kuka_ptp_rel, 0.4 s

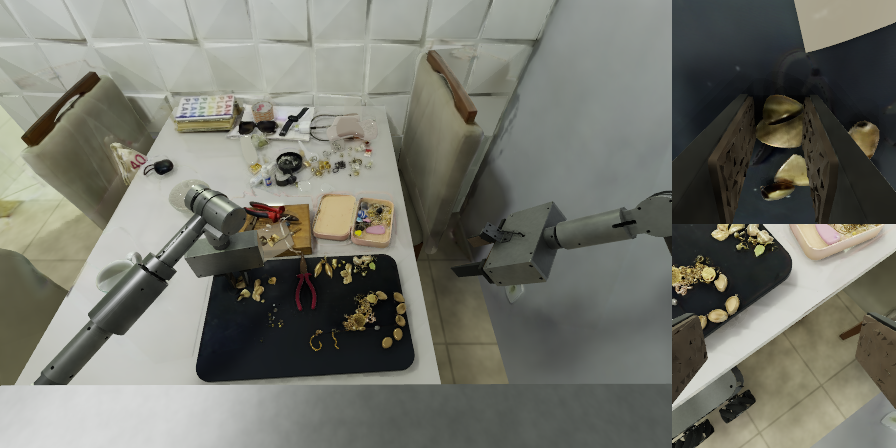R joints 93 -87 -78 -118 51 89 -34, 439 -266 170, 33 47 -82, 82 -57 0, 78. L joints 64 115 -76 -85 -4 104 -48, 470 243 11, 0 0 -100, 20 -98 0, 23. Torso joints 264. Base. Head 0 51. Camera 85 1 720, 62 0 -78, 0 -100 -1

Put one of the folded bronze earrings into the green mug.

L: PTP_REL {A1 0.01, A2 -0.01, A3 0.00, A4 -0.89, A5 -0.24, A6 1.16, A7 0.03}
L: GRIP(17.1)
